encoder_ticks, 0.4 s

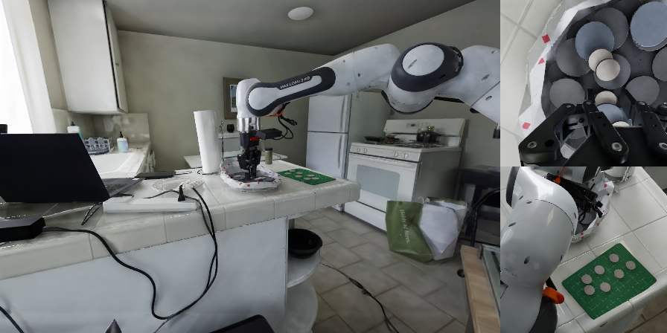R joints -7 51 26 -58 -22 104 7, 761 101 32, -1 -1 -100, -16 99 -1, 38. Camera 230 694 237, 65 -73 -21, -75 -67 -2
1971,2623,2348,1391,1795,3231,2123,38

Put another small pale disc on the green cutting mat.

1973,2612,2340,1380,1807,3236,2121,38
